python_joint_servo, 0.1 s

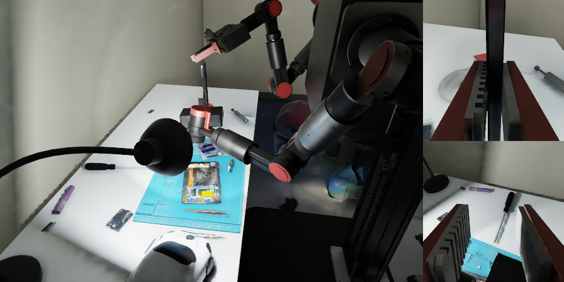R joints 129 -106 -95 -125 14 103 -2, 419 -89 344, 75 50 -42, 48 -86 -17, 26. L joints -105 -121 116 -62 -59 50 77, 416 -194 126, 11 -98 -15, -99 -12 8, 7. Camera 214 792 608, 15 -83 -53, -98 -18 0
right.servo_j([2.246, -1.848, -1.660, -2.173, 0.244, 1.798, -0.043])
right.gripper.move(0.026)
left.servo_j([-1.838, -2.105, 2.024, -1.090, -1.030, 0.865, 1.345])
left.gripper.move(0.007)

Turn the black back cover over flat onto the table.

left.servo_j([-1.859, -2.090, 2.084, -1.083, -1.002, 0.861, 1.548])
left.gripper.move(0.000)
